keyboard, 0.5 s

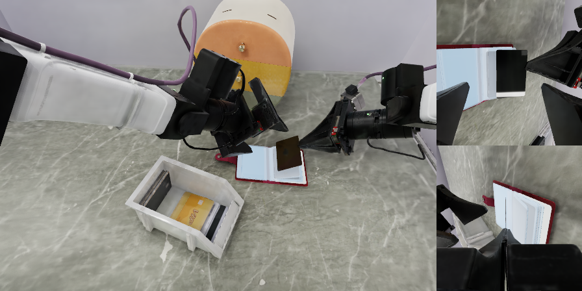R 200 437 403, -73 54 42, 57 82 -6, 0. L 107 417 396, 67 56 49, 66 -75 -5, 91. Camera 501, 2 75 66, 100 -3 0

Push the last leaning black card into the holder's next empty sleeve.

R> a11 f5 w3 L> a1 f12 k1 j1
